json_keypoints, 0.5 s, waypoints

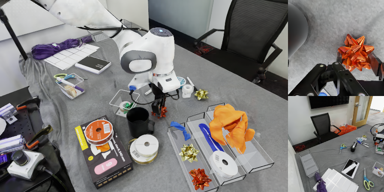R 614 -301 31, -1 0 -100, 85 53 0, 51. Camera 269 -720 609, 40 62 -67, 81 -58 -5
{"arm": {"points": [614.8, -301.3, 151.1, 584.2, -319.8, 31.2, 644.0, -282.5, 31.0]}}

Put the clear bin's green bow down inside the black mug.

{"arm": {"points": [617.5, -300.3, 150.2, 581.6, -322.3, 30.4, 652.0, -278.1, 30.0]}}
